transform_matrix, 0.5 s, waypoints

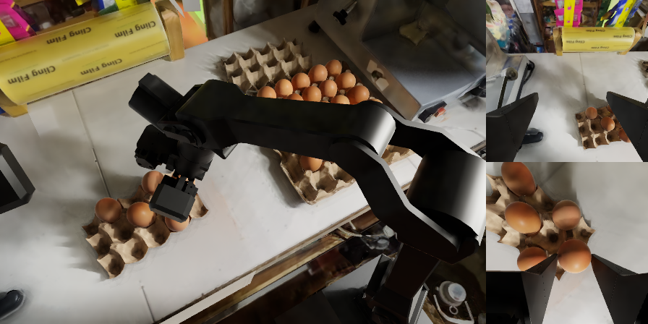R 349 -23 81, 22 22 -95, 70 -71 -1, 41. L 351 219 290, 76 -3 -65, -3 -100 1, 86. Camera 70 5 611, 43 -23 -87, -47 -88 1
right matrix: 0.676 0.704 0.219 0.349 0.667 -0.710 0.224 -0.023 0.314 -0.005 -0.950 0.081; gripper: 0.041
left matrix: 0.647 -0.027 0.762 0.351 -0.007 -1.000 -0.029 0.219 0.762 0.013 -0.647 0.290; gripper: 0.086

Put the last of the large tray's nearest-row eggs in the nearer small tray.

right matrix: 0.676 0.704 0.218 0.348 0.667 -0.711 0.224 -0.023 0.313 -0.007 -0.950 0.067; gripper: 0.057
left matrix: 0.647 -0.027 0.762 0.351 -0.008 -1.000 -0.028 0.219 0.762 0.012 -0.647 0.290
